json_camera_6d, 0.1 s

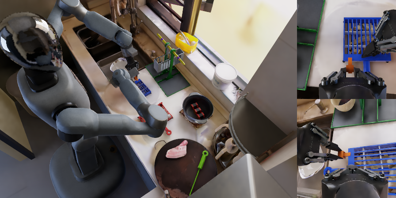R -100 -109 1452, 16 2 99, 56 82 -10, 0. L -91 -150 1483, 18 72 67, -80 50 -32, 20. Camera 1413, 0 -54 -84
{"right": {"position": [-0.100, -0.109, 1.452], "rotation": [0.814, -0.568, -0.118, 0.559, 0.823, -0.104], "gripper": 0.000}, "left": {"position": [-0.091, -0.150, 1.483], "rotation": [0.566, 0.483, -0.668, -0.804, 0.502, -0.318], "gripper": 0.020}}

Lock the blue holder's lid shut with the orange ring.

{"right": {"position": [-0.101, -0.104, 1.455], "rotation": [0.816, -0.567, -0.110, 0.557, 0.823, -0.113], "gripper": 0.000}, "left": {"position": [-0.087, -0.145, 1.480], "rotation": [0.565, 0.484, -0.669, -0.805, 0.502, -0.317], "gripper": 0.000}}
